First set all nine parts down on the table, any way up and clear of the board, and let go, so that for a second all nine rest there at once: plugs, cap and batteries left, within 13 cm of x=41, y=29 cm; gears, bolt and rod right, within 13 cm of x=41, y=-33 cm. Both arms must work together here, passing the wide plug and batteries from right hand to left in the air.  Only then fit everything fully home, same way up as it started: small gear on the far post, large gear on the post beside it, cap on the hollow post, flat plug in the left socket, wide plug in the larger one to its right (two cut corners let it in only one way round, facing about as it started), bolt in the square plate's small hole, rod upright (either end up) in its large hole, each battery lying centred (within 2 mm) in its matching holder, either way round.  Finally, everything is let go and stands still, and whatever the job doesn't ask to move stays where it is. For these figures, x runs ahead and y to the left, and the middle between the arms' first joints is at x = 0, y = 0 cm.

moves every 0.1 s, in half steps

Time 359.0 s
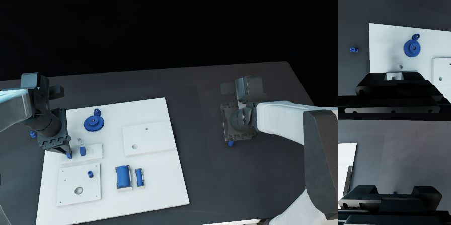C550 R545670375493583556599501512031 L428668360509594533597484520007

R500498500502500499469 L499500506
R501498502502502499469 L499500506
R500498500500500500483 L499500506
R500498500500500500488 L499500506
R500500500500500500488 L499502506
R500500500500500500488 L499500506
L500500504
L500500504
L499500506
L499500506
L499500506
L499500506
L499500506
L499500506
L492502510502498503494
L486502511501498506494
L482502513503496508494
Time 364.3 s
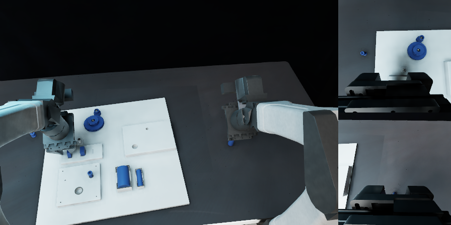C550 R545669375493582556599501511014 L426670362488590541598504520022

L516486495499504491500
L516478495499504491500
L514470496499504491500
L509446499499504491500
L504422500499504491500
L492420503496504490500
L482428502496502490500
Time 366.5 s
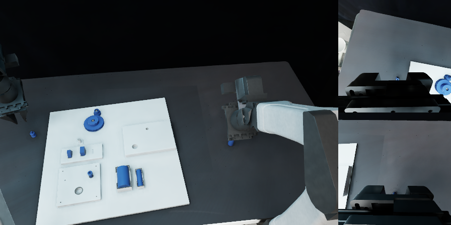C550 R545669375493582556599501511014 L391659382484593534593502537022

L524506492495506489500
L517502497497504492500
L509500499
L504500502
L500498504
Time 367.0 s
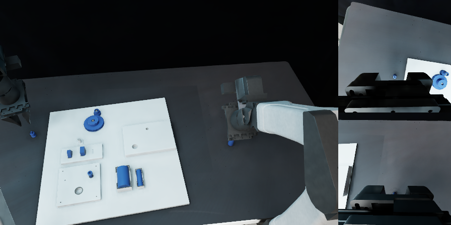C550 R545669375493582556599501511014 L394660381490594532594498535022

L499498506
L498498504
hold
hold
hold
L501512502498500501506
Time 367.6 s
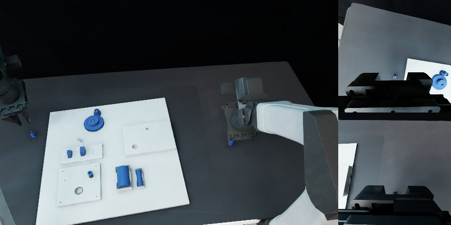C550 R545669375493582556599501511014 L394660381490594532594498535022

L501524502496500500506
L502540503493500500500
L502546503493500500500
L500540504
L497530507498500501500
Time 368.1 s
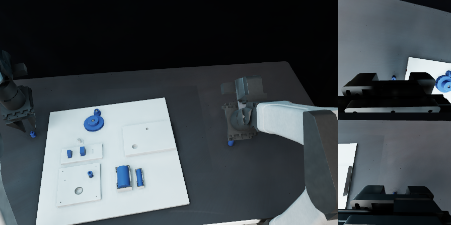C550 R545669375493582556599501511014 L395667380492596527594498534027

L495524508
L494526506499498503500
L494522506
L495522503499498503500
L496522505
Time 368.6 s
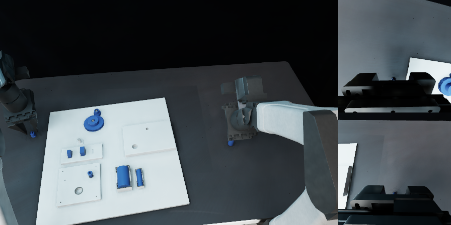C550 R545669375493582556599501511014 L395670380492596525594498534027

L496524505499498503500
L498524504
L497520502
L497512502
L495508503
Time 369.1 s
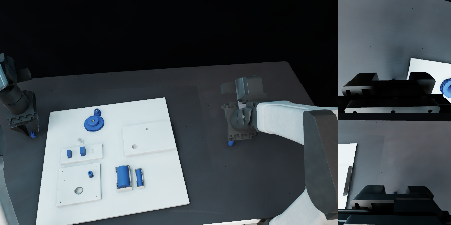C550 R545669375493582556599501511014 L395672381493597524594498534027

L495508503
L497508502
L496508500
L498508497
L499508494
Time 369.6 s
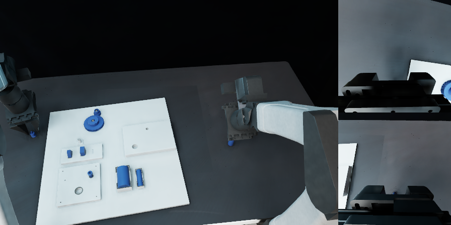C550 R545669375493582556599501511014 L395672382492596526594499534027

L500506493
L500502496
hold
hold
hold
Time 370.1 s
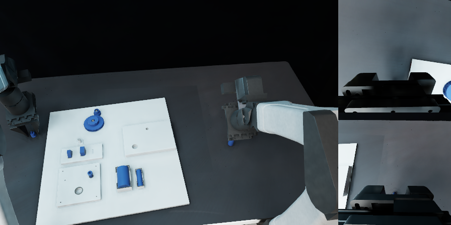C550 R545669375493582556599501511014 L395673381491596525594499534027

L500498500499500498472
L500498500499500498472
L500498500499500498486
L500498500499500498490
L500498500499500498490
L500498500499500498490
hold
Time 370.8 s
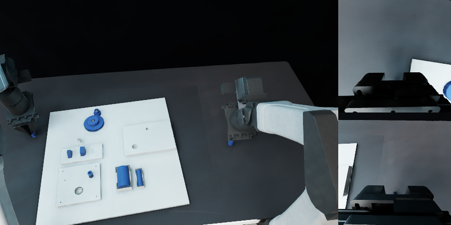C550 R545669375493582556599501511014 L395673381491596525594500534010

hold
hold
hold
hold
L500482500
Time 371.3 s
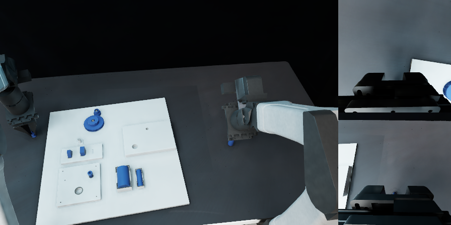C550 R545669375493582556599501511014 L395673381492597524594500534010

L500464500
L506436499
L515414493
L532408487502502503490
L549406484507506503490
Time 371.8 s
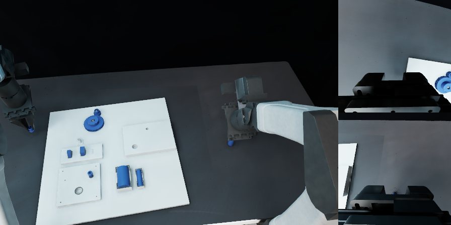C550 R545669375493582556599501511014 L396666381493597522594499534010

L569418483515514505490
L578430485523518507490
L598454480533526508490
L611474490543532509490
L613480501549536507490
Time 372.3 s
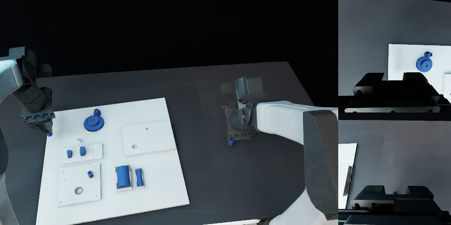C550 R545669375493582556599501511014 L413661373495596528598499522010

L608474518555536509490
L580470531554528507490
L560470533547524504490
L535482530533514503490
L521494522521510504490
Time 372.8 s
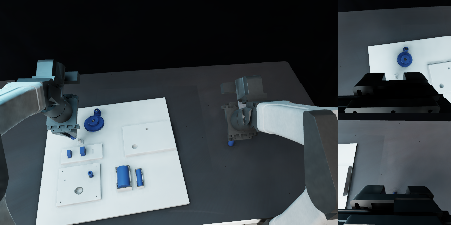C550 R545669375493582556599501511014 L431662371499589545600499505010

L511498514514506503490
L506504506508504502490
L503510501506504501490
L503516498503504501490
L502516496
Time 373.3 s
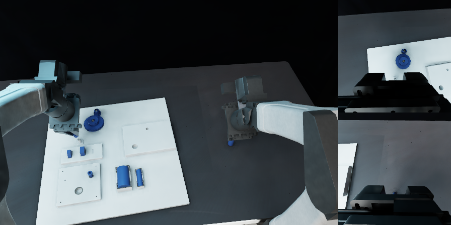C550 R545669375493582556599501511014 L431663373499588547600499504010

L502514496
L502512496
L501512497
L501512497
L501512497
L502508499
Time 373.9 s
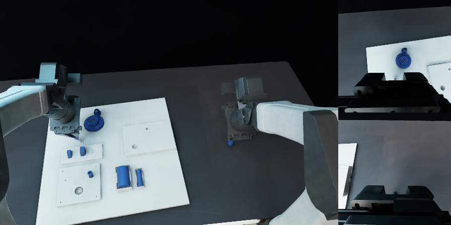C550 R545669375493582556599501511014 L431664372499588547600499504010

hold
L502496503
L501496502
hold
hold
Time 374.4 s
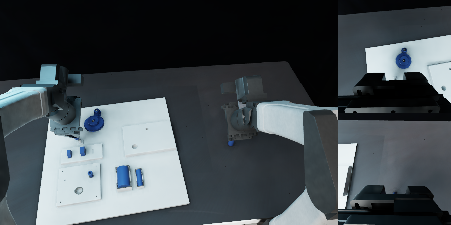C550 R545669375493582556599501511014 L431665372499588548600499503010

L502496499
L502496499
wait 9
L502500499
L503502498498500501490
L503504498
L505504497
L503506498
L501508497497500499490
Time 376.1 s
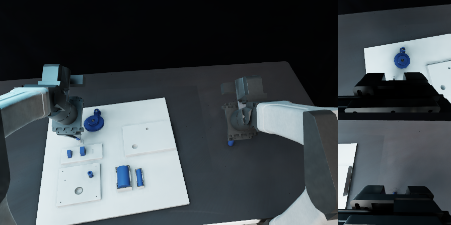C550 R545669375493582556599501511014 L433665372500588548600499501010

L501508497
L499510498
L499512498496500500490
L499514498
L500514500
L499516503
L500516504
L500518507
L499520510497500499490
L500520512
L500520512
L498520513
L498518513
L498516513
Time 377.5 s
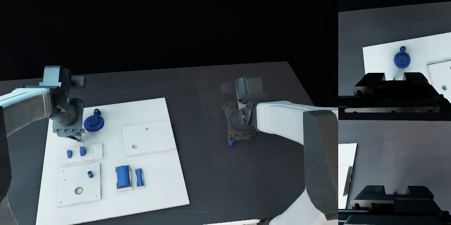C550 R545669375493582556599501511014 L433667372500589546600499501010

L498510513
L498508513
L499508510
L500506507
L499498503
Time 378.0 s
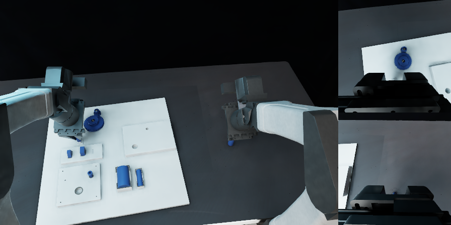C550 R545669375493582556599501511014 L432668373500589546600500501010

L499496503
L499496503
L499496503
L499496503
L499496503
L499496503
L499496503
L499496503
L499496503
L501496502
L501496502
L501496502
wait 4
L501498502494500499490
L503502501486500499490
L502506499478500499490
L501510497476500499490
